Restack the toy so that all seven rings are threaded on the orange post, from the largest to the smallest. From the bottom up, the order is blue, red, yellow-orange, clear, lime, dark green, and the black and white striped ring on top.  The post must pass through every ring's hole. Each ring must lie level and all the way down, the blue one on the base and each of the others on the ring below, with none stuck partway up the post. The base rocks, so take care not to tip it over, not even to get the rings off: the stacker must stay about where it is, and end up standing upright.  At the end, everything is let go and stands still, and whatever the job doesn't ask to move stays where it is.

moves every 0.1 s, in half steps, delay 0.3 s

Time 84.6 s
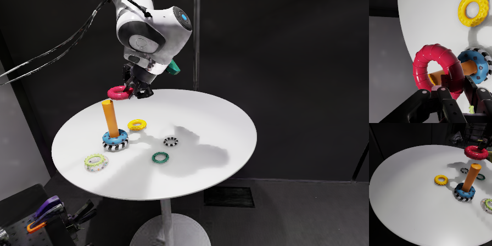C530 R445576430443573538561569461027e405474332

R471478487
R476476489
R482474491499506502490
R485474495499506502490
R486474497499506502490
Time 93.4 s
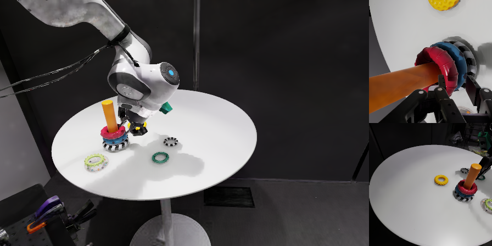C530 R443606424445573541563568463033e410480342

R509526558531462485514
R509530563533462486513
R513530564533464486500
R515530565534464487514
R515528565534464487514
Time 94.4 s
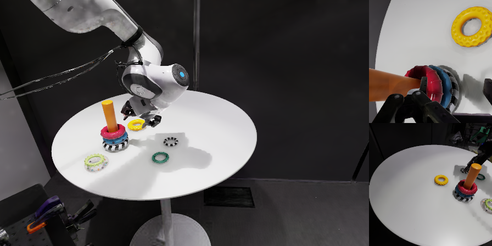C530 R447609439443569545582554521075e416487349

R501534562536464488500
R497534561536464489500
R497534561534464489500
R496536558534464489500
R496538560536464489500
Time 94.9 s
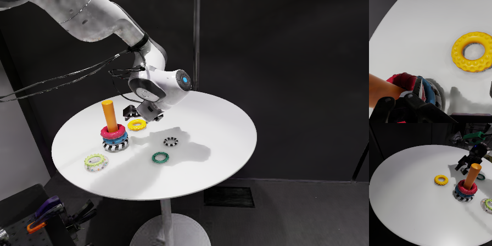C530 R446612448440565547579537549088e419493354

R495536556534466489500
R494536551531470492500
R495532543525474494500
R499526532518482498500
R499524527515486499500
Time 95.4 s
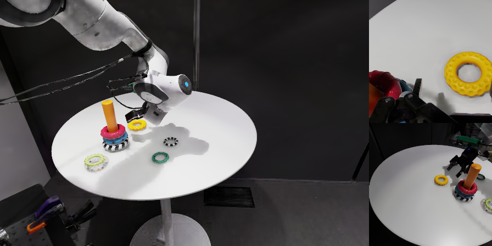C530 R444616457437562547569516571088e423499358

R499522525513486500500
R498520525513486500500
R495522526513484500500
R495524526513484498500
R495524520511486500500
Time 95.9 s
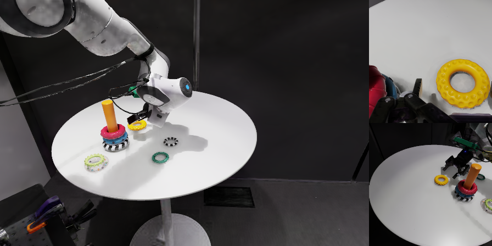C530 R443618461436560547562506578088e424503360

R497522514508490503500
R499520508503494503500
R500518506502496505500
R501516504501496504500
R501516504501496504500
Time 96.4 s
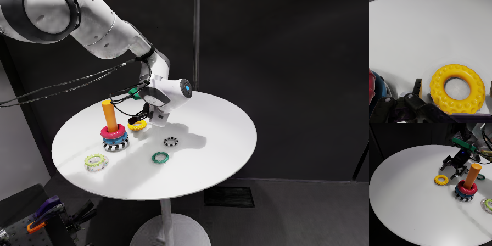C530 R443619463435559547558499582088e425506362

R501516504
R501512503
R499508502
hold
hold
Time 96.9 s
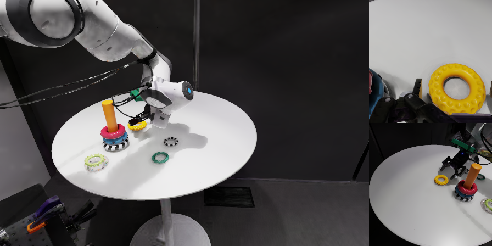C530 R443621464433558547557500582088e426507362

R499496497
R499496496
R499498496
R499498496
R499498496
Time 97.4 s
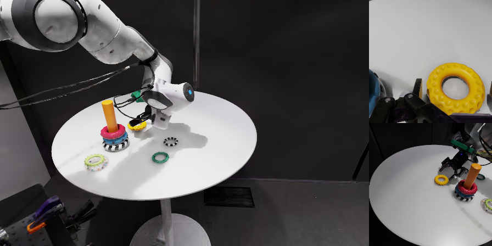C530 R443622465433557546556499583088e427509363

R499498496
R499496497
R499496497
R484510520
R470522542
R472524543
R482526538
R496524528
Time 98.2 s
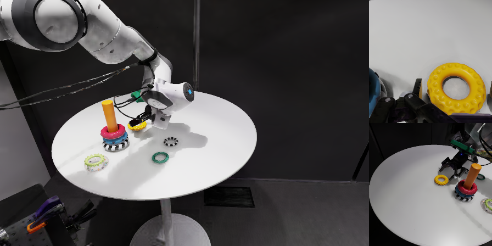C530 R441622465432557546555499583088e427509363

R506536519498506499500
R512550515498506499500
R507550511
R506544508
R505528510
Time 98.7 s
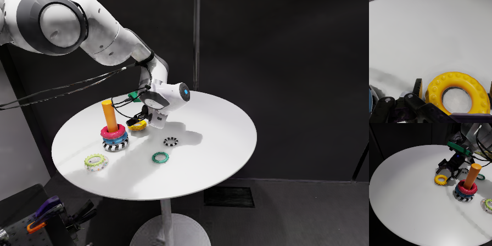C530 R439625468432558545555500584088e426511365

R505516510
R504508512
R504506512
R504506512
R505506510
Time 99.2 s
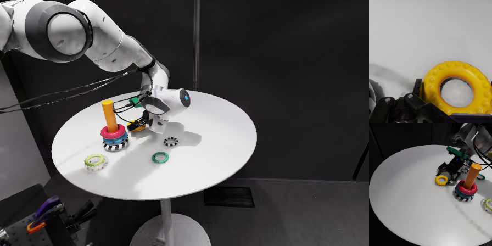C530 R439629467431558544555501583088e427514366

R503506510
R501506509
R500506506503500499478
R499504504503500499478
R497502501501500498481
R498502499501500498488
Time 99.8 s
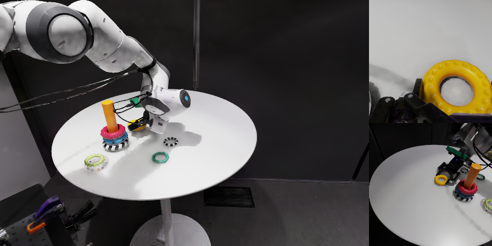C530 R439630469432558546557501582086e427515366

R498502499500500500488
R499502497500500500488
hold
hold
hold
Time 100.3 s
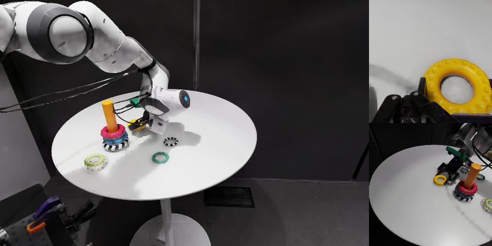C530 R439630469433557547557500582079e427513366

hold
R499450496
R498402493
R495356485
R487322472
R483356464495500502490
R478358450490498503490
R475362440490498503490
R472350435489498502490
R473336433489498502490
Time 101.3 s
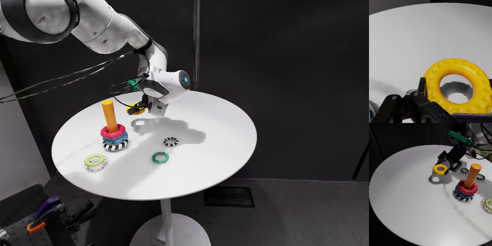C530 R440607471434556549557496582079e423502360

R475374440489498502490
R466386422491498501490
R458398404491498501490
R451434387490500503490
R448462377489500502490
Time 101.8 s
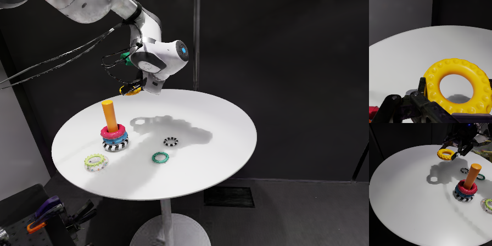C530 R438582466433556549557496582079e416488350

R447488375489500502490
R456498393491498501490
R460504403
R468504416
R474504425
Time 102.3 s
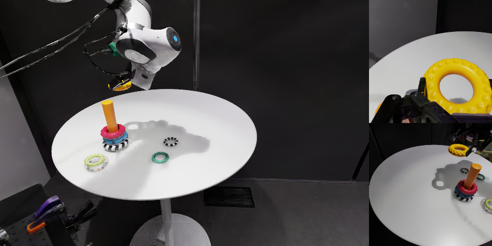C530 R431576451433556548557499582079e409479340

R479500435
R482498443
R486494450
R488494455
R490492458
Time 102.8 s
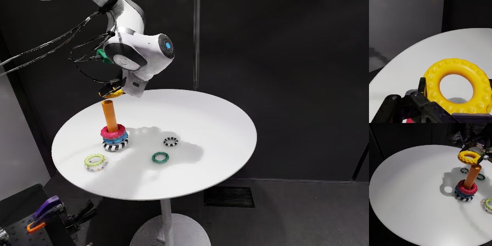C530 R426579441432557546557500582079e406475335

R491494461
R491494461
R493492466
R496490471
R496488475
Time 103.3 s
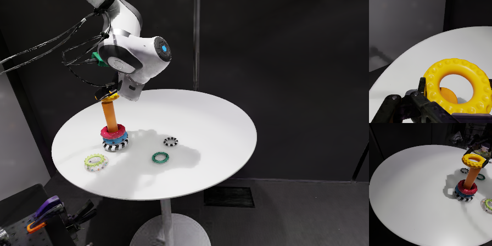C530 R425580437432557546556500583079e405474333

R499486478
R499488480
R498492487
R497496490
hold
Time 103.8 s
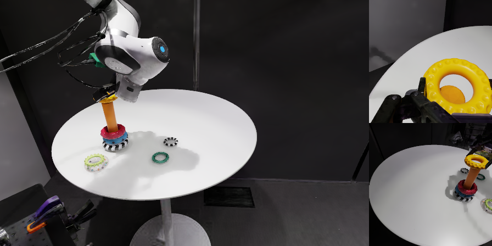C530 R424579434432557547557500582079e403473331

hold
R499504504
R501502504
R502502505
R502502505
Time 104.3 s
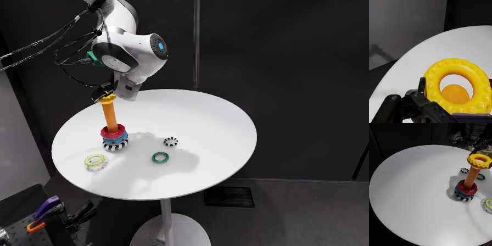C530 R424579433433558546556499583079e402472329

R503502503
R502502505
R502502505
R502502505
R504514506
R504524506
R506538506
R506550506
R506568506
R507584509
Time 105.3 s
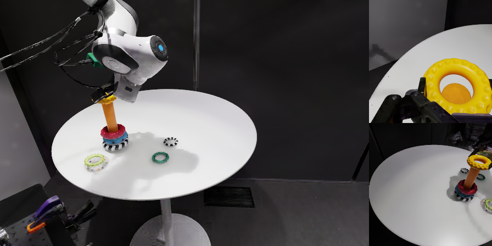C530 R424581432433558545557501582079e404473331

R507584511506500500490
R507580515508500501490
R507570515508500501490
R507558517509500499490
R507548515509500499490
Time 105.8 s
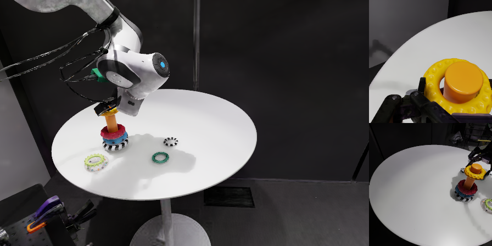C530 R424595432432559544556503583079e408476336

R507538515509502499490
R507526515509502499490
R506520513509502499490
R504518512509502499490
R505518510509502499490
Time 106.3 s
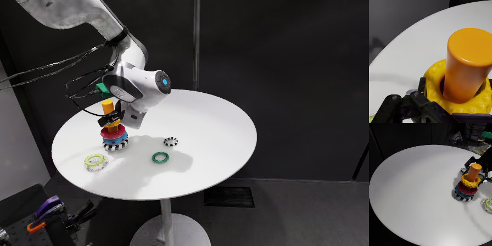C530 R425605432432559544556503583079e412480342

R503518510509500499490
R504516508509500499490
R504516508509502499490
R504510508509502499490
R503506510509502499490
